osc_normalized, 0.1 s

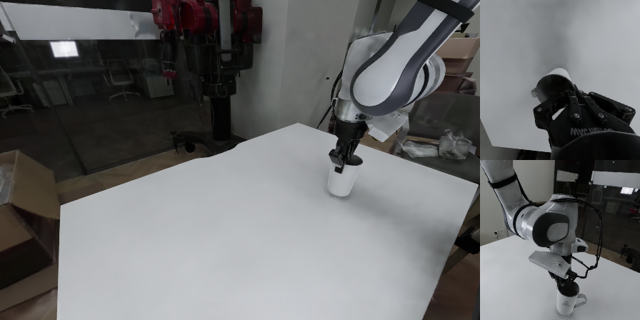R 499 -147 112, -2 -7 -100, -3 100 -7, 6. Camera 296 399 447, 67 -53 -52, -62 -78 -1

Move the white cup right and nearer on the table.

[0.002, 0.001, 0.028, 0.000, 0.000, 0.000, 0.99]
